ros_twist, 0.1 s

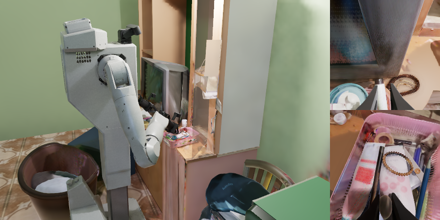R 422 -5 79, 63 29 -72, 40 -92 -3, 15. L 368 256 151, 81 2 -58, 1 -100 -1, 15. Camera -298 -1634 888, 34 87 -34, 93 -36 0

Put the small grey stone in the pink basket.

right_twist: {linear: {x: -0.002, y: -0.019, z: -0.026}, angular: {x: 0.00, y: 0.00, z: 0.00}}
right_gripper: {position: 0.009}
left_twist: {linear: {x: 0.000, y: 0.000, z: 0.000}, angular: {x: 0.00, y: 0.00, z: 0.00}}
left_gripper: {position: 0.016}
